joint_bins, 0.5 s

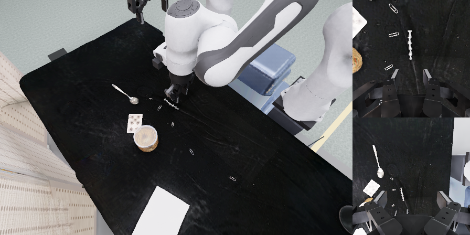R joints 0 -41 -1 -153 0 113 46, 330 -258 318, 0 0 -100, -100 3 0, 85. L joints -12 10 -28 -138 10 147 -10, 377 -78 117, 1 1 -100, -99 -11 -1, 40. Camera 651 206 704, -30 -34 -89, -74 67 0

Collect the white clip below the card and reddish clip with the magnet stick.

128 128 128 128 128 128 128 255 121 140 134 134 135 132 117 120
